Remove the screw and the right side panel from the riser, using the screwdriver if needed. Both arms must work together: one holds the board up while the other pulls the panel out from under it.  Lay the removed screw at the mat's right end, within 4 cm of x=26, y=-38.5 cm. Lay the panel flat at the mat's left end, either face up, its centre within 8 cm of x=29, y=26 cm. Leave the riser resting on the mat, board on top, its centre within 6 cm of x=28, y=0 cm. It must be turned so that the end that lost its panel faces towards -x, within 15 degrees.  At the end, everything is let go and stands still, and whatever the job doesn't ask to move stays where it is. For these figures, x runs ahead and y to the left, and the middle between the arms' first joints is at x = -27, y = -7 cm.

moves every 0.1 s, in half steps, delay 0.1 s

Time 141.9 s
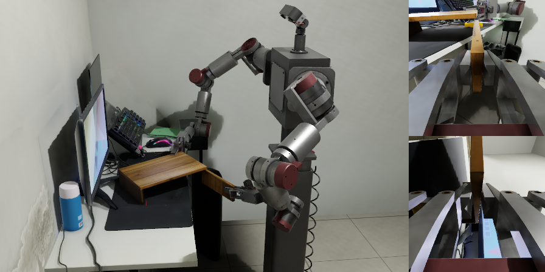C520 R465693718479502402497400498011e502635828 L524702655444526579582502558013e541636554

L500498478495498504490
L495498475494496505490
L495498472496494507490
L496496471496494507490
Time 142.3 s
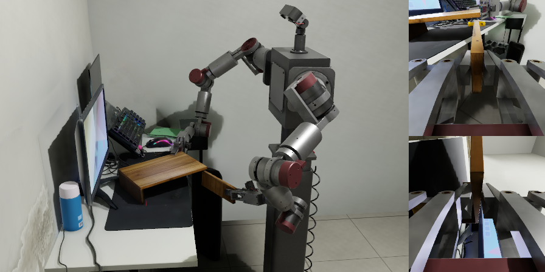C520 R465693718479502402497400498011e502635828 L523702650441526576580507560013e543635551

L496496471495496504490
L495498475495496504490
L491498477494496505490
L487496477496496507490
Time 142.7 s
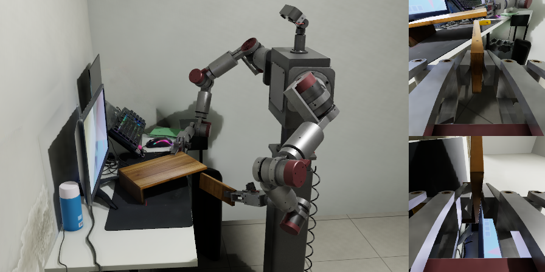C520 R465693718479502402497400498011e502635828 L522702645438527573578513562013e545634549

L484494474494494508490
L485494475493494507490
L486496474494494505490
L484496474493494507490
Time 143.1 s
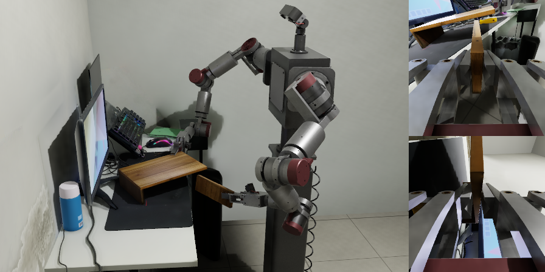C520 R465693718479502402497400498011e502635828 L519701639433527569574521564013e546632547

L488498482496496507490
L488496482496496507490
L487496479493496507490
L486496478494496505490
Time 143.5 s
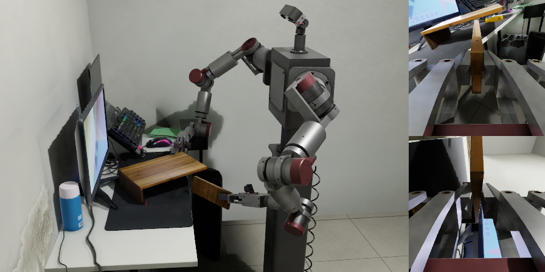C520 R465693718479502402497400498011e502635828 L516700635430527566571527565013e548631545

L485496480494496505490
L486496481496496507490
L488496485496496507490
L489496488495496504490
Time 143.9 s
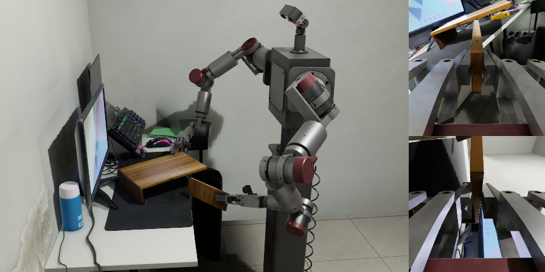C520 R465693718479502402497400498011e502635828 L514700632427526563568532566013e548631544

L492496487496496502490
L494498491
L493498493498498503490
L491498492497498505490
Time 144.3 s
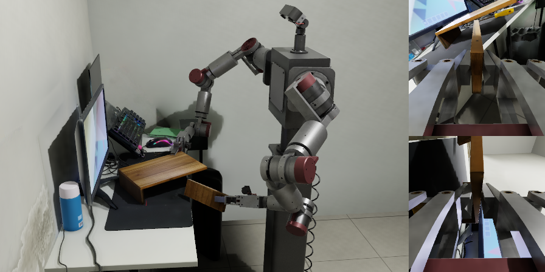C520 R465693718479502402497400498011e502635828 L512699630425526561566535566013e549630544

L493498493495498504490
L495498494495498504490
L493498493
L495498494498498503490
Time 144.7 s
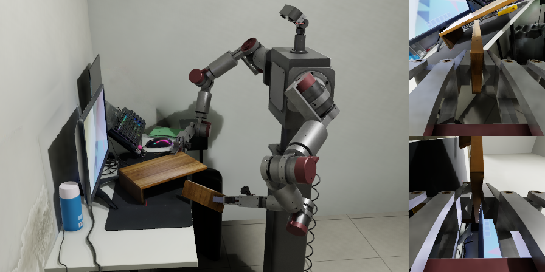C520 R465693718479502402497400498011e502635828 L510699628423526559564539566013e549630544

L495496494496498502490
L495498497497498501490
L495498497499498502490
L495498497498498503490
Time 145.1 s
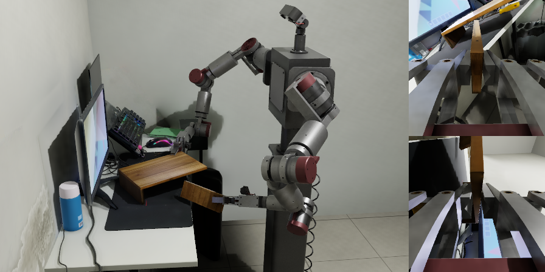C520 R465693718479502402497400498011e502635828 L509699626422527557563541566013e549630543

L498498496
L498498496
L497498498499498502490
L497498498
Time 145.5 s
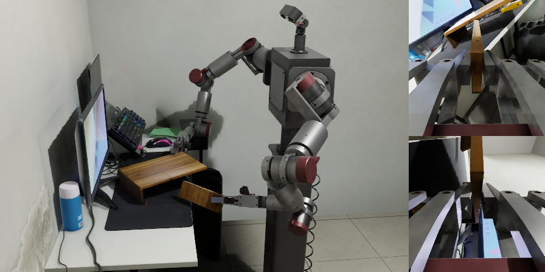C520 R465693718479502402497400498011e502635828 L509699626421526556561543566013e550630543

L498500496497498501490e508498496
L498498496
L498498496499500502490
L495498497498500503490
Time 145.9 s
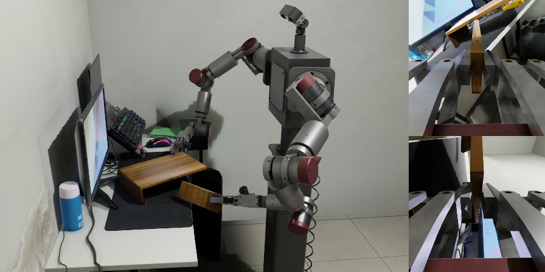C520 R465693718479502402497400498011e502635828 L508698625421527555561544566013e550630543

L495498497
hold
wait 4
L490498493489494505490
L479496488482490509490
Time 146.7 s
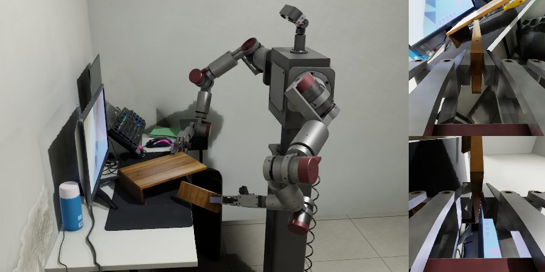C520 R465693718479502402497400498011e502635828 L506698624419527552558549565013e550630543

L477496487483490508490
R509502494500506500490 L481498489486492507490
R520504489500514500490 L484498492487494505490
R522502489500516500490 L486498495487494505490
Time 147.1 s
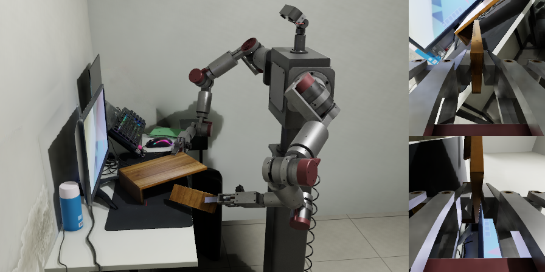C520 R467693716475502403497400498011e502635829 L502698621415528544551560561013e550631544

R521504490500518500490 L485496494487494505490
R517504492500514500490 L489498498491496503490
R517504492498512499490 L489498498491496503490
R520504489499514502490 L486498495488494507490
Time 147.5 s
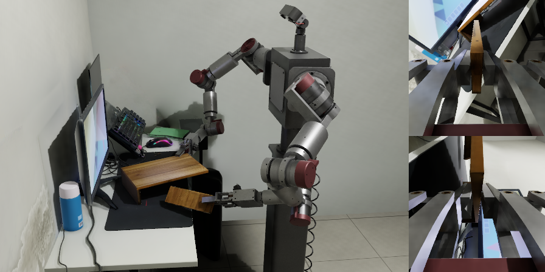C520 R471694714465502406498400499011e506639831 L500697620412528539547567557013e549633546

R525506488499516502490 L486498495487494505490
R525506488499518502490 L488498497487494505490e505514506
R520506489498514499490 L489496498491494503490e508512503
R520508489498512499490 L491500496491494503490
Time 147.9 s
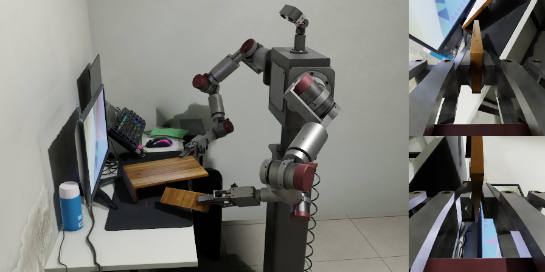C520 R475695711454501411499400500011e510645830 L497696619409528532541574552013e549635548

R522508486499514504490 L487500494488496507490
R523510484498516503490 L488498497488496507490
R524510482499516502490 L486498495487494505490
R522508486499512502490 L489498498489494505490
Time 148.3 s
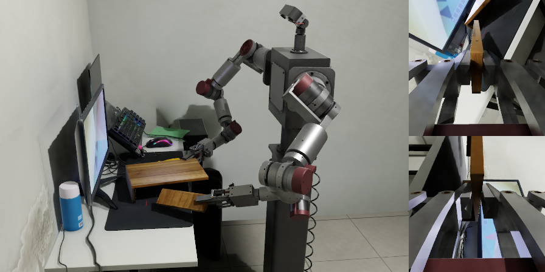C520 R479696709445499416502400500011e516652827 L494696618407527526536581546013e548638550

R521510487498512503490 L487498498489494505490
R522512486499514504490 L485498497487494505490
R524512482499514504490 L483496496487494505490e502514511
R524512482498514506490 L483496496487494505490e504514512
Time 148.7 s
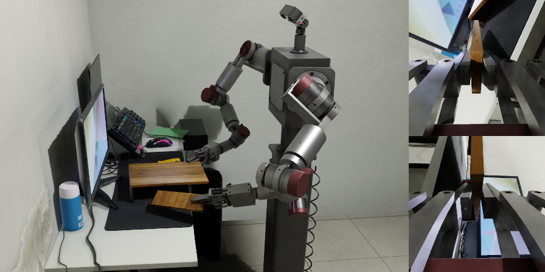C520 R483698706438496422505400501011e523658821 L491695617405525519531586540013e547641553

R515510488499508504490 L492500497491496503490
R512514493499504504490 L487502498488494504490
R509520497500504507490 L477504494482490505490
R513524495500504510490 L473502496482490505490
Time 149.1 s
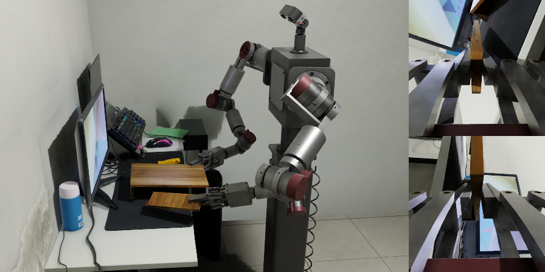C520 R485701704434493425510400501011e530663815 L487695616403523512526591531013e547643557

R511524495501502506514 L474506499482490505490
R507524497501502503505 L474508502483490503490
R504522498 L473508504484490502490
R505516496 L476506503486492503490
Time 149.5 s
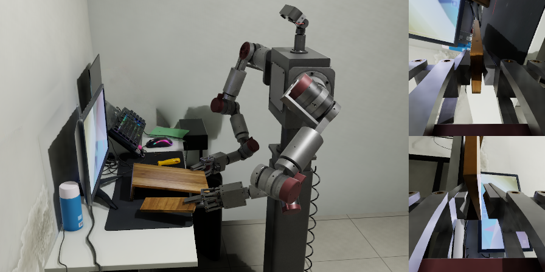C520 R486707704433492426511401501017e535666810 L482697615403522502522595520013e544647564

R504514498 L476508503489492502490
R503516499 L474510502487492501490
R503516499 L474510502486490503490
R504516498 L474510502486490503490
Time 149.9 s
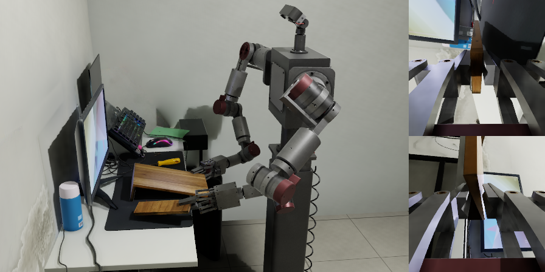C520 R487711704433492426511401501016e538667807 L477699615402520493519597512013e542649570

R503508499 L485506504493496500490
R503504499501500503519 L485506504493496500490
R500506500501500503518 L477510501487492501490
R501506498501500503512 L475514505487490501490
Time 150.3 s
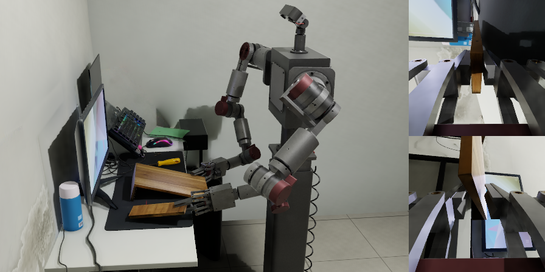C520 R487713704433491426512401501033e540667804 L473701615403519487519598505013e541651576

L481510504490492500490
R501506498 L488516504493496500490
R500510500 L489522502494498501490
R510506507 L495516504498498496523
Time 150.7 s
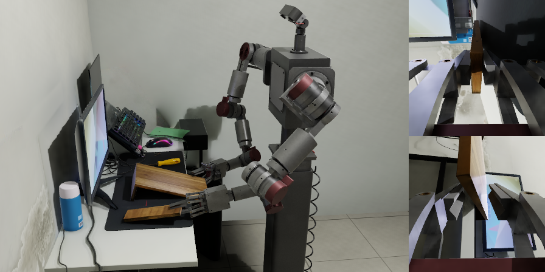C520 R487714704433491426512401501034e542667803 L469704615403517481517598499013e540652580

R518500517 L501506503500500490523
R520500523 L500502500499500487518
R519500525 L499504497499500487505
R519500522 L500502500499500487500
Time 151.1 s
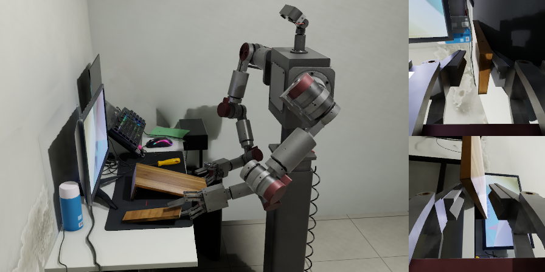C520 R491714708433490426512401502034e543668806 L469704615405525481526597498032e538650580

R519502522 L500502500499500487500
R512502515 L500502500500500493500
R512502515 L500500500500500493500
R516498518 L501500498500500490500
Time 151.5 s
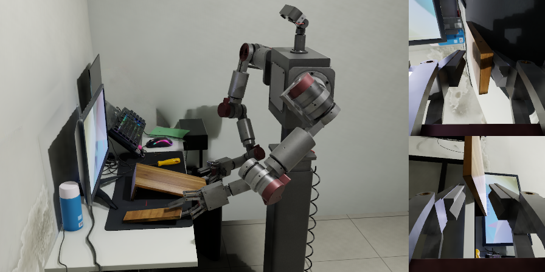C520 R494714711433491426512401502034e544668810 L469705616407532481533594497033e537648578

R519500522 L498500499500500490500
R518500524 L498500499500498490500
R520500523 L500500500501498488500
R520500523 L500500500499500487500
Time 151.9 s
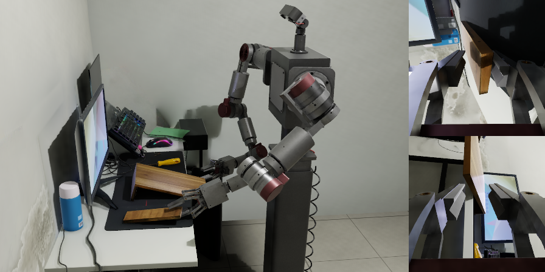C520 R498714716433491426512401502034e544669813 L469706616410539480541591497033e535646576

R512502515 L511498498500500493500
R503502507 L521498497
L528500497
L530502499
